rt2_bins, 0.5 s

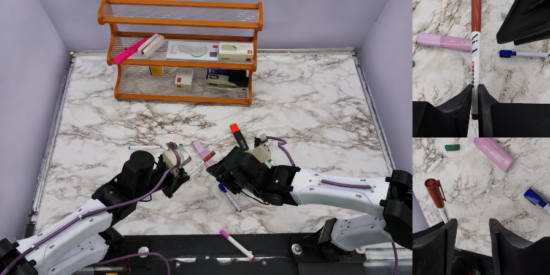R 198 4 116, 63 40 -67, -34 -63 -70, 41. L 193 96 111, 49 -75 -44, -82 -57 6, 10. Camera -159 46 962, 49 -1 -87, -2 -100 0

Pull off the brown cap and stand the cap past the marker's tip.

0 112 150 130 153 106 151 139 121 160 123 120 120 76 255
